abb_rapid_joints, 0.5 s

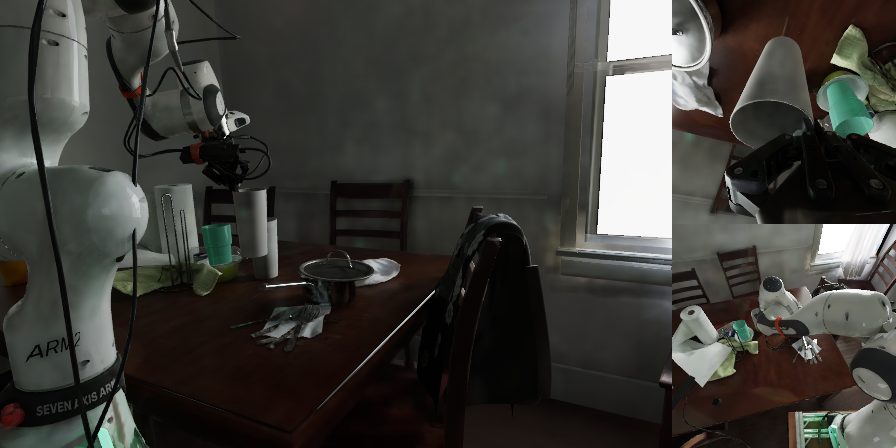R joints 31 9 8 -116 -10 151 12, 538 424 285, 37 20 -91, -59 81 -6, 5. Camera -128 -609 430, 70 69 -20, 70 -72 -5
MoveAbsJ [30.8,8.9,8.2,-116.4,-10.4,150.5,11.8], vmax, fine, tool0;
g_MoveTo 4.7;

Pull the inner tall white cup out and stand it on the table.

MoveAbsJ [31.0,13.7,7.0,-121.8,-15.0,161.7,15.7], vmax, fine, tool0;
g_MoveTo 0.0;
